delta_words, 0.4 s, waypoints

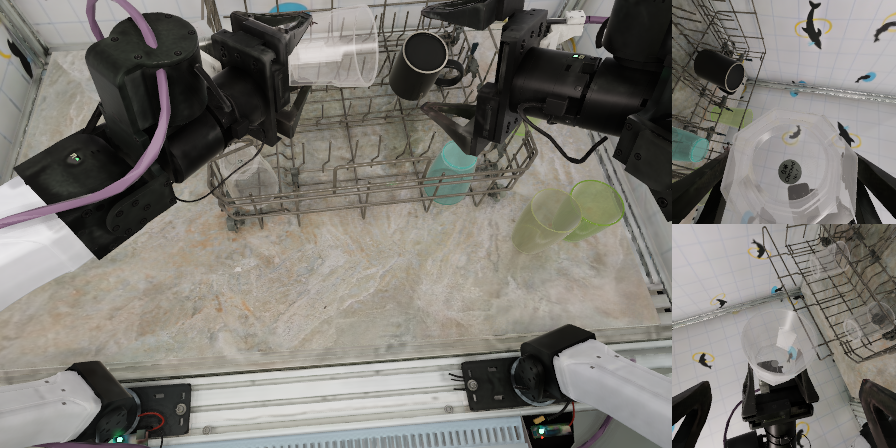R 99 315 332, -77 31 56, 13 93 -34, 96. L -36 331 361, 57 18 80, 4 -98 20, 69. Camera 686, 0 90 44, 100 0 0

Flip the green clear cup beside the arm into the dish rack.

R right 48 down 47 near 14 tipnear 10 cw 4 tipright 10 open 1 L left 15 down 29 away 18 tipnear 4 ccw 3 tipleft 17 close 23
